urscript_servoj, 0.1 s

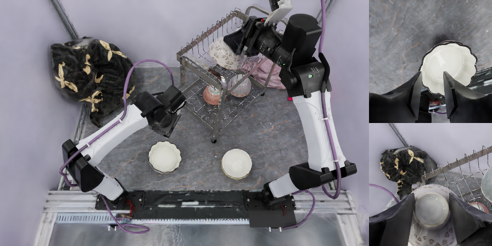R joints 17 87 119 -36 -18 20, 371 -121 517, 80 59 -5, 54 -76 -37, 51. L joints -46 88 88 -74 -12 -15, 223 117 199, 33 -6 -94, -47 -88 -11, 31. Camera -170 9 954, 50 3 -87, 1 -100 -3
servoj([0.2910, 1.5117, 2.0691, -0.6197, -0.3220, 0.3571]) # right
rq_move(108) # right
servoj([-0.7966, 1.5389, 1.5396, -1.2907, -0.2108, -0.2583]) # left
rq_move(166) # left

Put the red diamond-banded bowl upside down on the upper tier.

servoj([0.2946, 1.5031, 2.0648, -0.6170, -0.3173, 0.3603]) # right
rq_move(225) # right
servoj([-0.7561, 1.5946, 1.5835, -1.3826, -0.2092, -0.2266]) # left
rq_move(164) # left
